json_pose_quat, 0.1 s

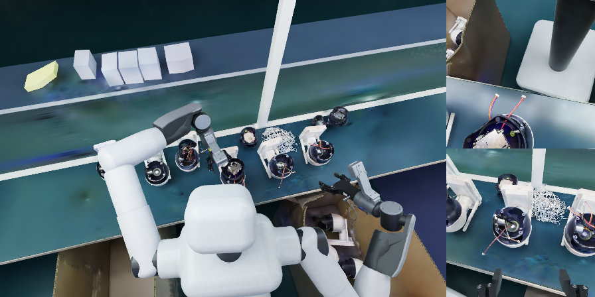R 259 -428 290, 76 32 -57, 37 -93 -2, 70. L 386 -9 247, -29 -27 -92, -35 92 -16, 68. Camera -131 18 1223, 53 -4 -85, -9 -100 -1
{"right": {"position": [0.259, -0.428, 0.290], "rotation": [0.098, -0.871, -0.161, -0.453], "gripper": 0.070}, "left": {"position": [0.386, -0.009, 0.247], "rotation": [0.168, 0.163, -0.966, 0.111], "gripper": 0.068}}

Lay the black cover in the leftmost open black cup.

{"left": {"position": [0.389, -0.006, 0.251], "rotation": [0.159, 0.163, -0.968, 0.106], "gripper": 0.070}}
